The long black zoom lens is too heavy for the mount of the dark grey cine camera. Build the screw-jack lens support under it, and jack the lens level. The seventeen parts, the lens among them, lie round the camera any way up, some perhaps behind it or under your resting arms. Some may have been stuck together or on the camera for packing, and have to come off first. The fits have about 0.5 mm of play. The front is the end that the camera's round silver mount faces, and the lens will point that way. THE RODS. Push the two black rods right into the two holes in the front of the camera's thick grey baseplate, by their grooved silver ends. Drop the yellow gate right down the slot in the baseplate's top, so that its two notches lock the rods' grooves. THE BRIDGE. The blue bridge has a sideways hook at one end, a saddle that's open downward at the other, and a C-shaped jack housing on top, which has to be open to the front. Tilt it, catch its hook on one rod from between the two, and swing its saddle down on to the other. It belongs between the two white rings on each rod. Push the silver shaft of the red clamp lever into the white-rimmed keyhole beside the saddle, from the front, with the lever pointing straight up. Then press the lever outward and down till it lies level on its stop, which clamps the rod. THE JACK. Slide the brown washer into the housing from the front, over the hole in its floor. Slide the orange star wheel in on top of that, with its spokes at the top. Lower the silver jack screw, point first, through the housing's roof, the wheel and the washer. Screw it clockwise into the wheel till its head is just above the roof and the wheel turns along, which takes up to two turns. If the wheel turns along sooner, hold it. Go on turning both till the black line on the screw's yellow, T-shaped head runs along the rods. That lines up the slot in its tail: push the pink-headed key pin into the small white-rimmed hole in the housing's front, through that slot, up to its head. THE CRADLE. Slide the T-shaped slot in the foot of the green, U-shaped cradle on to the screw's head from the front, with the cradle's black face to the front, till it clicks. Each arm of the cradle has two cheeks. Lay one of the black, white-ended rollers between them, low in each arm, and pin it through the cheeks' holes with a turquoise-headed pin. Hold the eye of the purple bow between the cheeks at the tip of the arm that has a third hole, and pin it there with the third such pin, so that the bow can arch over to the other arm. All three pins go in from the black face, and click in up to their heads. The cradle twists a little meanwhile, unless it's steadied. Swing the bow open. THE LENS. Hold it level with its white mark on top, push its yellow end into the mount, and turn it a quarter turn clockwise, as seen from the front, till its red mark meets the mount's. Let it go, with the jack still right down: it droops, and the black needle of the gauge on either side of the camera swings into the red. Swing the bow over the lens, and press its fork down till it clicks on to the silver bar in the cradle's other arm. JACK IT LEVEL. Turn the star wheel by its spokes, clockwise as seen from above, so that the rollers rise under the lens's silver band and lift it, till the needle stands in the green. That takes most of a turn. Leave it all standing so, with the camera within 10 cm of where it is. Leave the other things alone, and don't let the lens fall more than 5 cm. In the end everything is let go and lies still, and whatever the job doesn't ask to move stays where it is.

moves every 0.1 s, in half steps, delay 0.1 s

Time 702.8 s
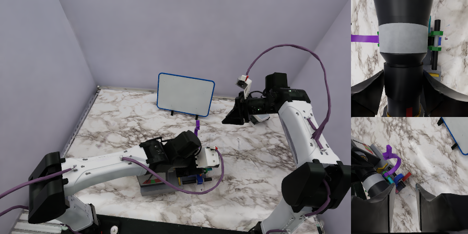C551 R552638361420551532552531580035 L520664329560575530514527405062

L494502492437500495490
L494500492437500493490
L497498491438500491490
L497496491442500490490
